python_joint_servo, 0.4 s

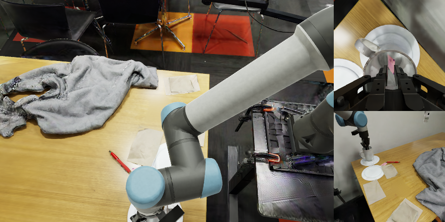R joints -161 -58 101 -132 -90 -118, 537 322 127, -1 0 -100, 69 73 -1, 13. Camera 482 434 878, 6 -52 -85, -99 -12 0
arm.servo_j([-2.818, -1.014, 1.756, -2.308, -1.570, -2.063])
arm.gripper.move(0.013)

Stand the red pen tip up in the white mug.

arm.servo_j([-2.847, -1.081, 1.703, -2.180, -1.554, -2.099])
arm.gripper.move(0.025)
